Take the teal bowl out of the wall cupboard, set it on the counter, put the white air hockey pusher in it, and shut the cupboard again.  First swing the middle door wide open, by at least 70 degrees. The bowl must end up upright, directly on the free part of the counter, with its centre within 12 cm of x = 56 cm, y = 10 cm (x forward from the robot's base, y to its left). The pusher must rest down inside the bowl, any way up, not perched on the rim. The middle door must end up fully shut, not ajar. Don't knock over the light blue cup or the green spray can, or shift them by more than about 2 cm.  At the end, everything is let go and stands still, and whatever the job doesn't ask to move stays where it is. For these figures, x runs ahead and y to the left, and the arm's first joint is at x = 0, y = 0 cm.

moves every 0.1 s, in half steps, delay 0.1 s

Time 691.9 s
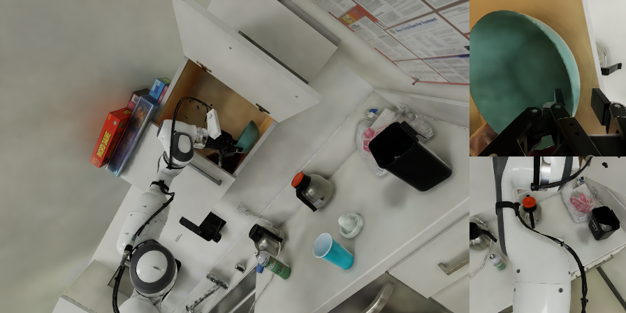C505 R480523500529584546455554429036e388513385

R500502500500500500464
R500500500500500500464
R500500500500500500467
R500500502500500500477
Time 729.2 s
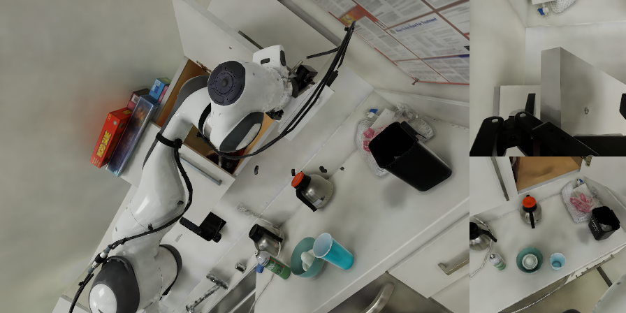C505 R540529415535547581408499540088e396505364

R372504480
R351508483
R370510492506492501500
R350514505512488504500
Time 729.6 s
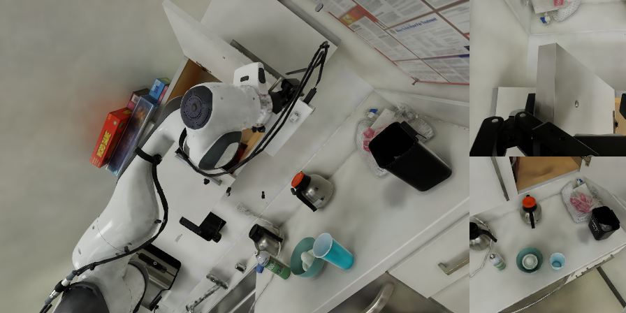C505 R528528411539550577410503544088e384497352

R332518515512488502500
R314516532510490501500
R296514546508488499500
R294514560506488499500
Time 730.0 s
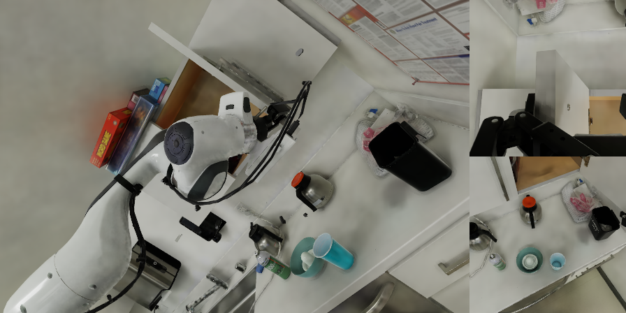C505 R511529412538549579410500544088e373494326

R301520567503490496500
R316524575498494498500
R329530579496496497500
R347532583492498499500
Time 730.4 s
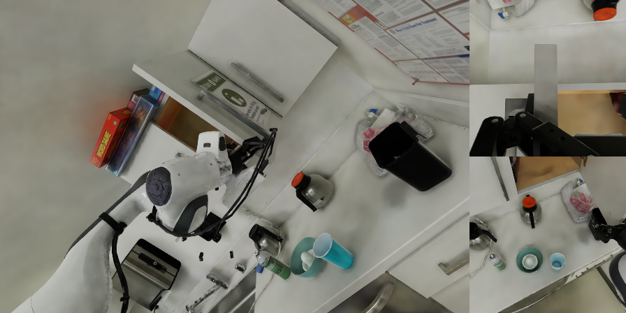C505 R485528423535546582409498541088e362496311

R360534589488498500500
R380536592486498500500
R396536592486500502500
R412534595486500500500
